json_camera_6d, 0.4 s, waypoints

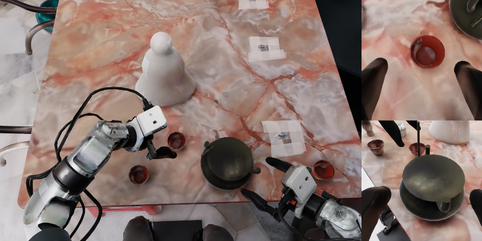R 167 119 604, -69 -39 62, 66 -68 31, 75. L -40 44 701, 60 8 79, 41 82 -40, 73. Camera 1059, 0 -41 -91
{"right": {"position": [0.167, 0.119, 0.604], "rotation": [-0.301, -0.619, -0.725, 0.663, -0.683, 0.308], "gripper": 0.075}, "left": {"position": [-0.040, 0.044, 0.701], "rotation": [0.686, -0.563, -0.460, 0.409, 0.822, -0.396], "gripper": 0.073}}

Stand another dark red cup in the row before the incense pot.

{"right": {"position": [0.183, 0.120, 0.608], "rotation": [-0.308, -0.627, -0.716, 0.678, -0.672, 0.298], "gripper": 0.075}, "left": {"position": [-0.033, 0.046, 0.704], "rotation": [0.696, -0.557, -0.453, 0.398, 0.824, -0.403], "gripper": 0.076}}
